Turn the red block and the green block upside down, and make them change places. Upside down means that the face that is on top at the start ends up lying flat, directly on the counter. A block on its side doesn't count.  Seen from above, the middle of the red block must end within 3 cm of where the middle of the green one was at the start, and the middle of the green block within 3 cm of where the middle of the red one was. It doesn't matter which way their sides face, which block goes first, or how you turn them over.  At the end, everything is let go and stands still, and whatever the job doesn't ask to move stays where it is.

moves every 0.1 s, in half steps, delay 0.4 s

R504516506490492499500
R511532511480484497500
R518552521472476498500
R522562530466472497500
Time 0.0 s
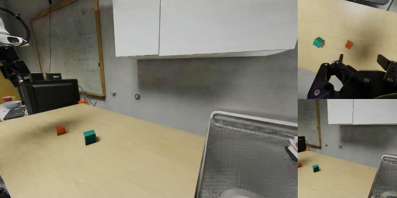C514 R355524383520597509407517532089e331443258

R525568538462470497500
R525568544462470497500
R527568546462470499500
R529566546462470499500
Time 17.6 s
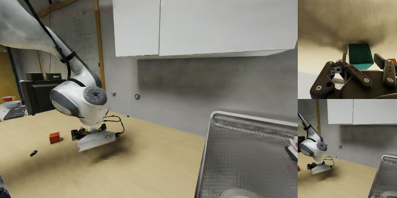C514 R424588380459576550419496441070e381450308

R508468499504500494460
R502448506489500485460
R497430510476500476490
R491436509478500480490
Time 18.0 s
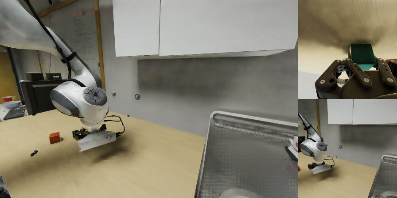C514 R425588381460576551419497441050e381450308

R484448505487502487490
R485470489494504494490
R492488477494504498490
R496496474494504500490
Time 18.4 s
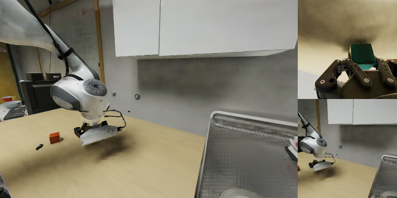C514 R427584383465581547420500440050e378448307

R496494478494504500490
R497490484
R497488490
R498490494
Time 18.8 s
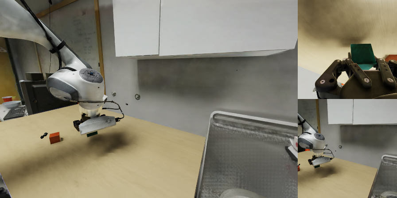C514 R426580385468584545420501440050e374446305

R500496498
hold
hold
R502504502
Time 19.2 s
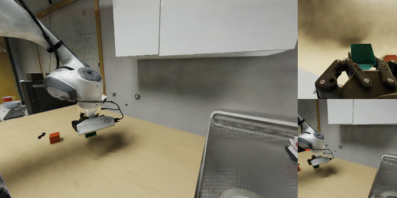C514 R425579382469585543419500442050e373445304

R502504502
R502504502
R502504502
R502504502
R502504502
R502504502
R502504502
R502504502
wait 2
R502500504
R502498504
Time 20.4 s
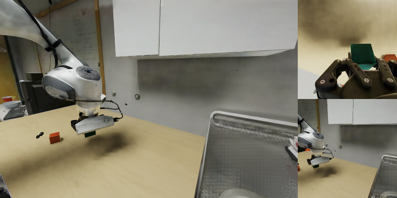C514 R425579382469585543419500442050e372445303

R502498504
hold
hold
hold
hold
